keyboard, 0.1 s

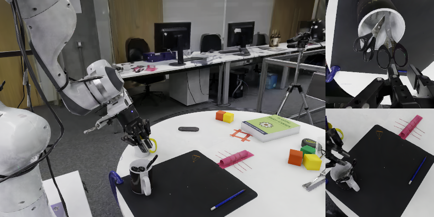R -71 436 706, 47 87 -16, 60 -18 78, 22. Camera 615, -1 37 93, 100 3 0

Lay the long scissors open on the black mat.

> a1 f2 k1 q1 x1
